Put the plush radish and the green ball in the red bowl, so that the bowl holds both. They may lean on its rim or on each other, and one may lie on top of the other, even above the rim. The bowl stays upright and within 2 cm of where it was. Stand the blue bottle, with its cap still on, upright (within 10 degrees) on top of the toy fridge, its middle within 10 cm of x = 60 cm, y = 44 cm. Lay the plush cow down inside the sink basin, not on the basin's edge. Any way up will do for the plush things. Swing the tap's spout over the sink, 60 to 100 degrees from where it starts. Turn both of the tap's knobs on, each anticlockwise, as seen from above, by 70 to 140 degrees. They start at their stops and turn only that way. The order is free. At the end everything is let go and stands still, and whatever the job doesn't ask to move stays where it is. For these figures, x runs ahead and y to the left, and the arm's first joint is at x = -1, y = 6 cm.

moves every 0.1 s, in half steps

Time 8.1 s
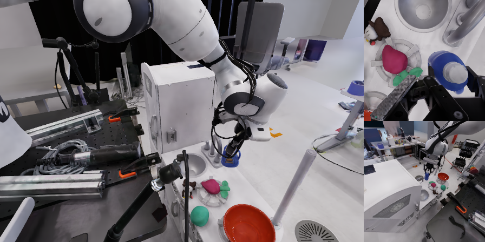C534 R549633396480596521563496578047e467502357

R426340511495480510490
R432370510495484510490
R425362520496484509490
R417358524496484509490
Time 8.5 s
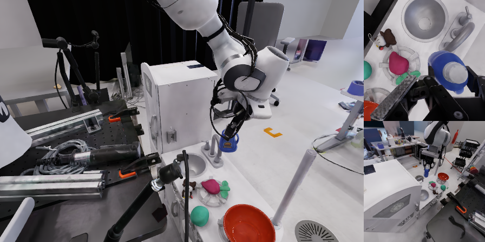C534 R546617401478596519558497582047e466485359

R413346532498484507490
R424374518498486507490
R422366519498486507490
R420360519496486507490
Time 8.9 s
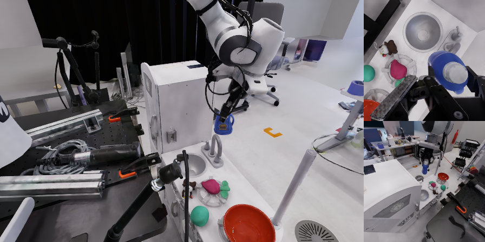C534 R540600408476595519553496585047e462471361

R416346527496486507490
R428376517496488507490
R427370519496490507490
R425368522496490507490
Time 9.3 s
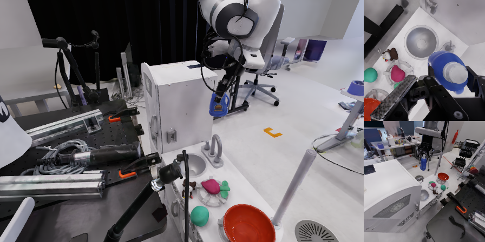C534 R535583416475595518547496588047e456459362

R420356532497488505490
R416356541497488505490
R414362548497488505490
R416386548495488506490
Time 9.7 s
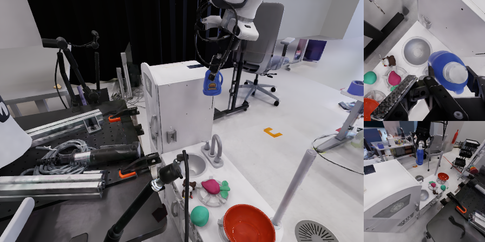C534 R528565426473595517541495591047e450450363

R419408545495488506490
R424430545495490506490
R429442548495490506490
R430454554495492506490
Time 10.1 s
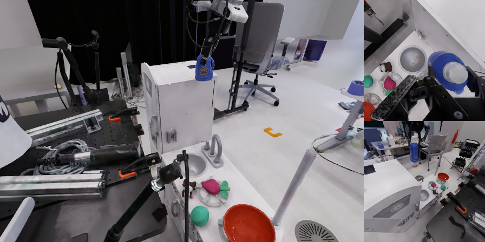C534 R521556436472595516536495593047e446446366

R432458560495492506490
R438462564495492504490
R441468567495490504490
R443474569495490504490
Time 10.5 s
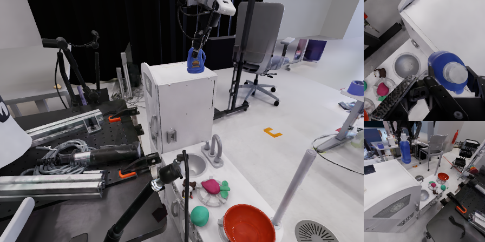C534 R513552449472595515531495595047e443446370

R446482570495492506490
R451490573495492506490
R454496576495492506490
R456498578495492506490
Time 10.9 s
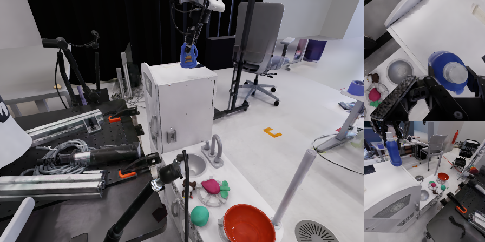C534 R506551461471595513527495596047e442449375

R456508578495490506490
R460516570495490506490
R466520560495492504490
R474518545495494504490
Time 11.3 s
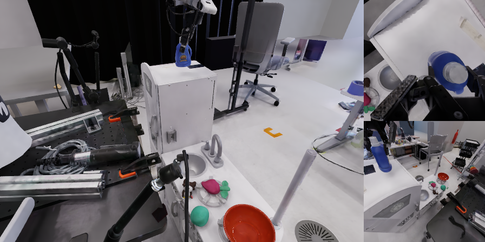C534 R501555473470595512523495597047e443454380

R482520524495494504490
R488520510495496506490
R491520498495496506490
R493518496495496506490
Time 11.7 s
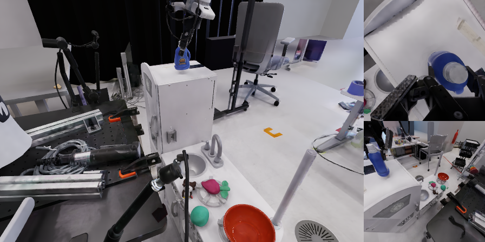C534 R500559476469595511522496598047e444459383

R490514495495496504490
R490508495497494503490
R488506495497494503490
R489506497497494503490
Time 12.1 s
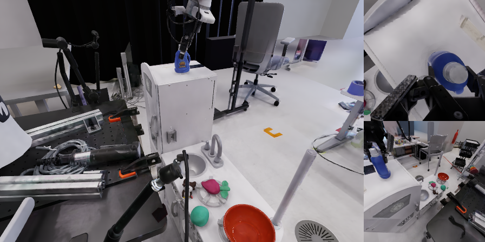C534 R500562476469594510522496598047e445461384

R491506496497494503490
R490506495499494502490
R488506495499494502490
R488506495499494502490
R488506495499494502490
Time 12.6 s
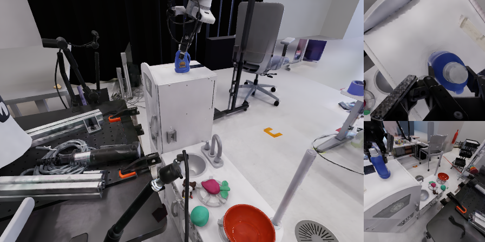C534 R500562476469594510521496598047e445461384

R488506495499494502490
R488506495497494503490
R488506495
R490506495
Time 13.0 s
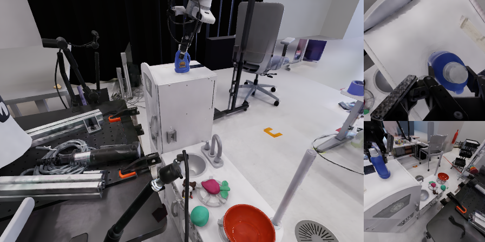C534 R500562476468594510520496598047e445461384

R490506495
R490506495
R490506495
R490506495
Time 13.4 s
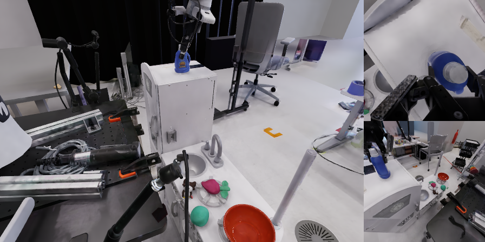C534 R500562476468594510520496598047e445462384

R490504495496498501525
R490504495496498501525
R490504493496498501525
R492500494498498501517
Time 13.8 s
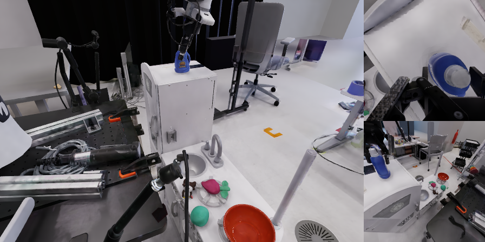C534 R499564476467594509519497598067e445462385

R498478492498498501509
R506456492
R514418490499496498500
R519384488
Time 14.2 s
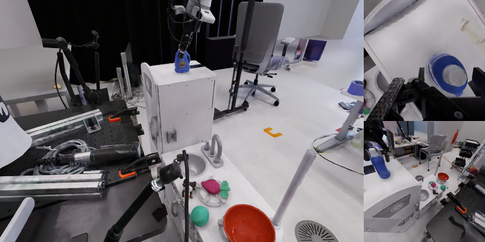C534 R500560476467594508518498598071e445462384

R524370476499494496500
R527370463498494494500
R531408437499494496500
R534446417499494496500
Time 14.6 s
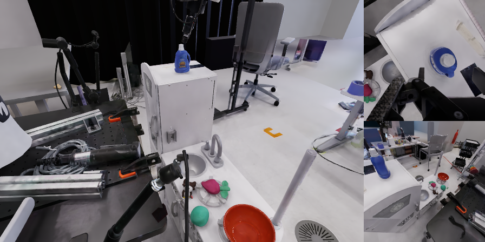C534 R504544472470595507515497599071e443457382

R532476403
R527498394499496498500
R522506389
R518508392501496498500
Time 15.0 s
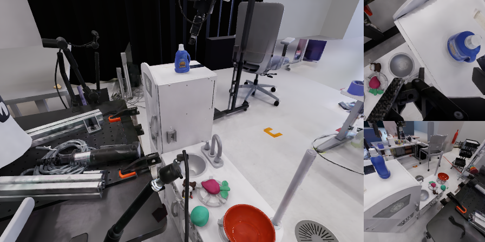C534 R511545459469595506514498599071e444453377

R517510395501496496500
R515512395501494496500
R516512397500496494500
R512518399500496494500
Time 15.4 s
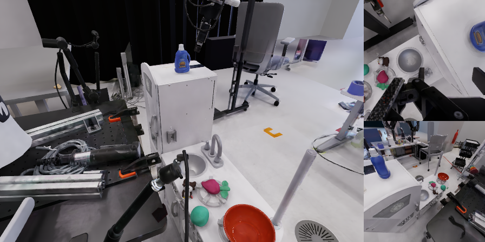C534 R515548446470595505511499599071e445449371

R510524399502496493500
R508528400502496493500
R504532401502496493500
R503536403500496494500
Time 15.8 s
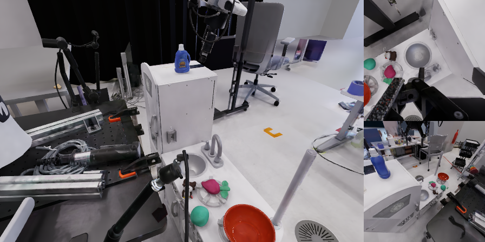C534 R519555433471596504509499600071e445447367

R502538406500496494500
R498542409501496496500
R497546411503496495500
R496548414502496493500
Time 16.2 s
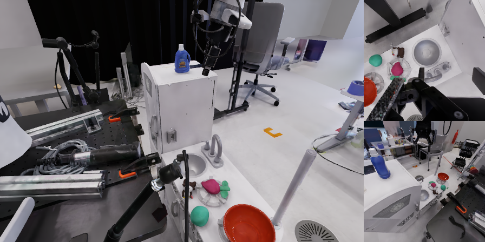C534 R521563421472596503507499600071e446446363

R494552416502496493505
R493554419502496493505
R491554421502496493500
R492556423502496493500
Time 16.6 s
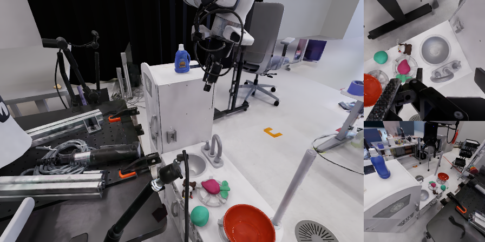C534 R521573410474596502505499600077e448446361

R494560423500496494500
R495564424501496496500
R495568426501496496500
R498570428503496495500
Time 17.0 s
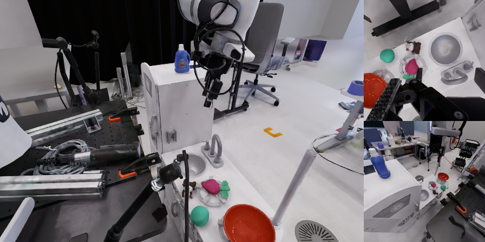C534 R521583399474597501502500600077e450448358

R500570429502496493500
R500570429502496493500
R499570427502496493500
R498570430503496495500
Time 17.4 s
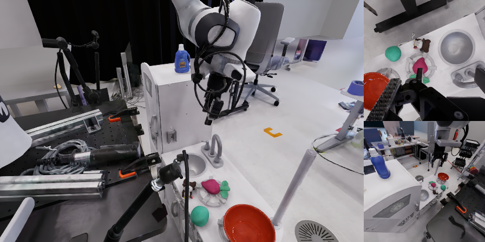C534 R521594389476597500500500600077e453451356

R500570429501496496506
R500570429501496496506
R501568431500496494500
R501568431502496493500
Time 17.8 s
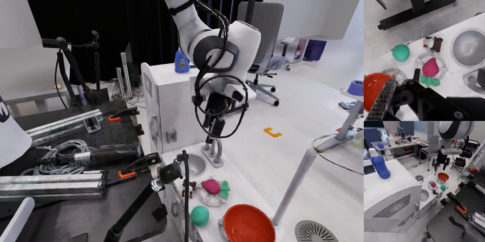C534 R521605379477597499498500600083e457456354

R500570429502496493500
R500568429502498493500
R502570429503498495500
R503570430503498495500
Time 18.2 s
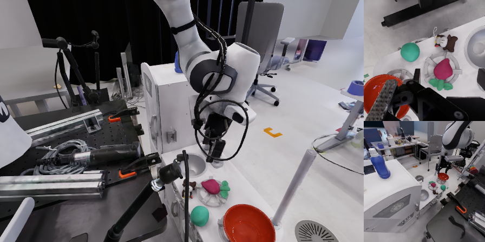C534 R521616369478597499496500600083e461462351

R505568432503496495500
R507570433502496493504
R512572434500496494500
R512574434500496494500
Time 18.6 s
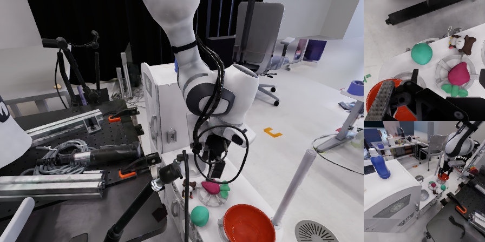C534 R520626359478598498493501600087e464469348

R512580440500496494500
R510582449502496493500
R510580457502498493500
R511562468502498493500
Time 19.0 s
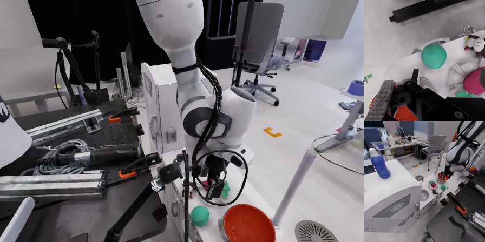C534 R519638351479598497491501600087e467477345

R511554480502498493500
R511546488502498493500
R508540493502500493500
R508534493
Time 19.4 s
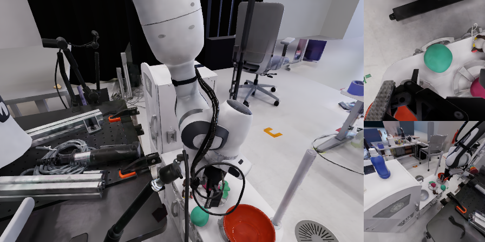C534 R519645350480598497490501600087e469483344

R508530493
R510518493
R510516493
R510514493
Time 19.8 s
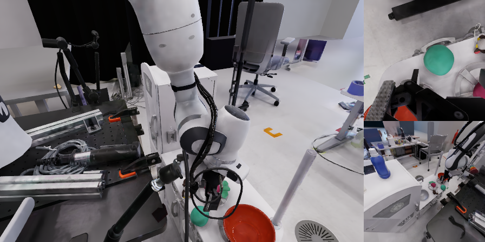C534 R518648350480598497490501600087e469486344

R510516493501500496500
R508518493
R508516493
R508510493
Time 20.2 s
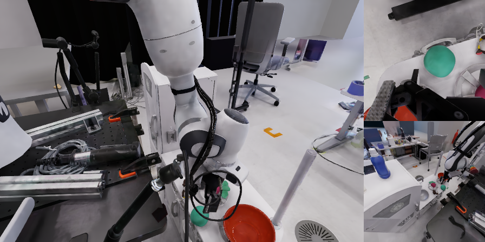C534 R518651349480598497490501599087e469488344

R511504495
R513500494502500493500
R513498494502500493500
R511498495
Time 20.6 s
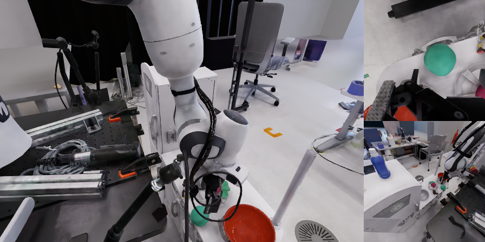C534 R519651349482598497489501599087e470489344

R505498494
R501498496
R497498497
R496498499
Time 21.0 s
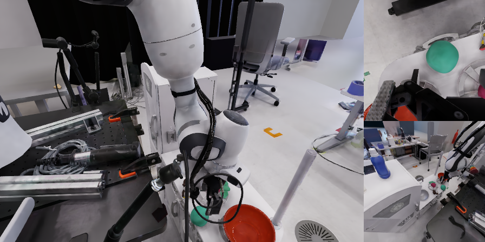C534 R520651348483599497490501599087e470489344

R495498504
R495498506
R495496506
R497496505
